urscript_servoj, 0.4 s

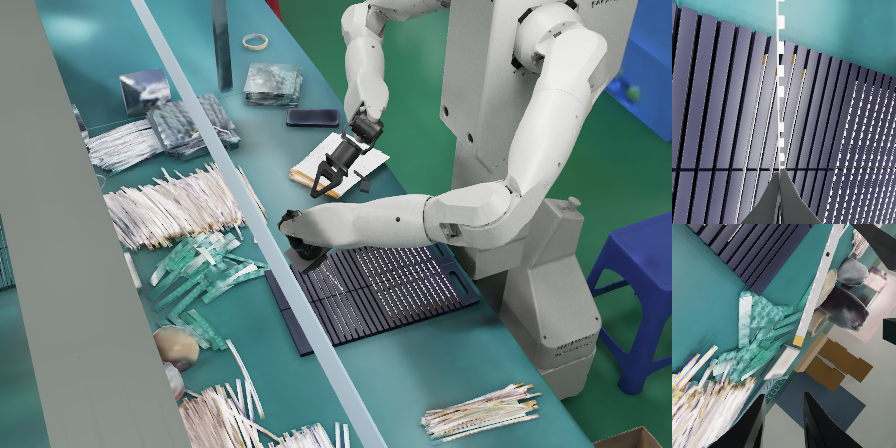R joints -27 -51 68 123 71 -31 43, 488 -60 172, 80 30 -53, 29 58 76, 23. L joints 73 39 -100 -80 36 44 64, 552 105 110, -34 -30 -89, -91 -15 40, 1. Camera 1083 1425 1556, -29 -67 -68, -92 40 0
servoj([-0.4691, -0.8849, 1.1842, 2.1463, 1.2343, -0.5441, 0.7420]) # right
rq_move(190) # right
servoj([1.2722, 0.6828, -1.7510, -1.3958, 0.6332, 0.7612, 1.1199]) # left
rq_move(253) # left

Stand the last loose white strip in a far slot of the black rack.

servoj([-0.4035, -1.0319, 1.1630, 2.2059, 1.1777, -0.5501, 0.6435]) # right
rq_move(188) # right
servoj([1.2528, 0.6486, -1.7732, -1.3291, 0.3753, 0.6728, 1.2455]) # left
rq_move(255) # left
